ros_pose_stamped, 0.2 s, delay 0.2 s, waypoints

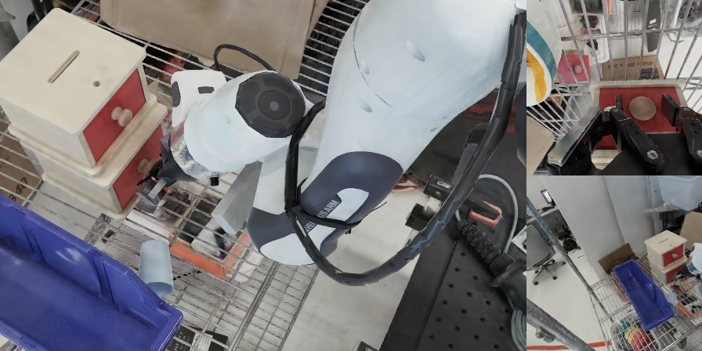R 722 52 54, 55 0 -84, 1 100 0, 53. Camera 356 389 864, 25 -43 -87, -87 -49 0
pose: {position: {x: 0.7218, y: 0.0519, z: 0.0539}, orientation: {x: 0.006, y: 0.959, z: 0.000, w: 0.285}}
gripper: {position: 0.0525}

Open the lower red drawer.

pose: {position: {x: 0.7246, y: 0.0540, z: 0.0517}, orientation: {x: 0.005, y: 0.959, z: 0.001, w: 0.284}}
gripper: {position: 0.0130}
